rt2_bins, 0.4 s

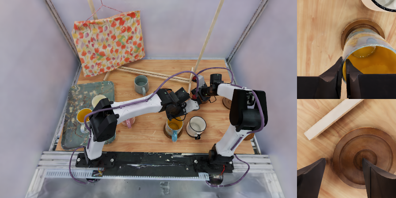R 387 -287 22, 43 36 -83, 64 -77 0, 64. L 215 -108 115, 15 -43 -89, -98 -20 -7, 7. Camera -117 12 856, 51 2 -86, 2 -100 -2

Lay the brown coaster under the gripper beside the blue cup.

0 128 128 128 128 128 128 72 128 128 144 127 128 128 176
